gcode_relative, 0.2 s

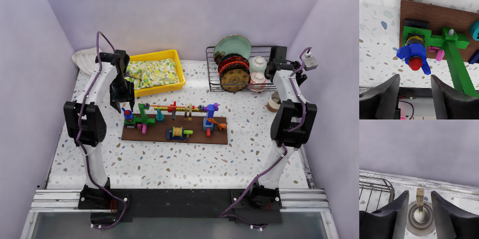R 455 -508 180, 15 -90 -41, -99 -16 -1, 33. L 354 235 141, -2 -1 -100, 13 -99 1, 47. Camera -159 8 966, 49 -1 -87, 0 -100 1

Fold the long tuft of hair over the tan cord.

T1 G91 G1 X-0.6 Y-1.6 Z-0.7 A0.2 B0.3 C-0.2 S34.0
T2 G91 G1 X0.0 Y0.0 Z0.0 A0.0 B0.0 C0.0 S46.5
